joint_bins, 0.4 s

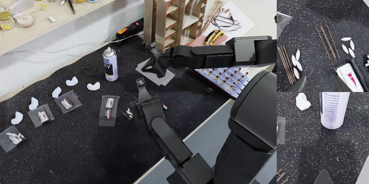R joints -36 13 60 -81 -38 -18 37, 528 28 95, 66 45 -59, 56 -83 -1, 0. L joints 0 -10 -2 105 20 -21 -63, 407 158 81, 61 -35 -71, -46 -89 4, 31. Camera -66 626 920, 48 -45 -75, -69 -72 0

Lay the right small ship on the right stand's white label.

141 145 121 99 134 107 138 0 117 161 111 148 83 159 107 79
